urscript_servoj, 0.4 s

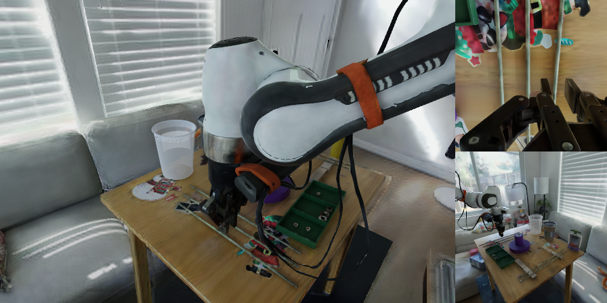R joints 54 11 -38 -111 6 120 27, 565 179 37, 1 -1 -100, 22 97 -1, 23. Camera 380 534 424, 41 -77 -48, -88 -48 2
servoj([0.9487, 0.1870, -0.6712, -1.9329, 0.1127, 2.0860, 0.4638])
rq_move(188)

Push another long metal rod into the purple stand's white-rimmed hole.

servoj([0.9557, 0.1893, -0.6735, -1.9386, 0.1227, 2.0943, 0.4747])
rq_move(187)
